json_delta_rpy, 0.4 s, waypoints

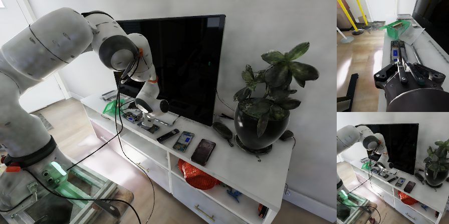R 554 74 38, 20 82 -53, 97 -24 0, 10. Camera -95 -589 631, 72 44 -54, 48 -87 -8

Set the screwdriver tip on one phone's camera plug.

{"arm": {"position": {"x": -1.6, "y": 1.6, "z": 2.3}, "rotation": {"roll": 0.3, "pitch": 0.2, "yaw": 0.4}, "grip": 0.00}}
